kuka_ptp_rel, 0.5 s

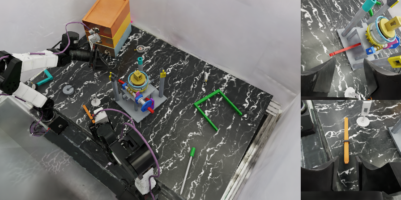R joints 78 94 20 56 8 4, 103 65 63, 34 89 -32, 93 -36 -2, 37. L joints 5 74 36 8 46 -10, 333 204 160, 66 -68 -33, -49 -72 50, 60. Camera -167 -423 1105, 42 31 -85, 60 -80 1

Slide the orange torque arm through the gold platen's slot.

R: PTP_REL {A1 -0.02, A2 -0.07, A3 0.08, A4 -0.15, A5 0.11, A6 -0.25}
R: GRIP(35.7)
L: GRIP(59.8)
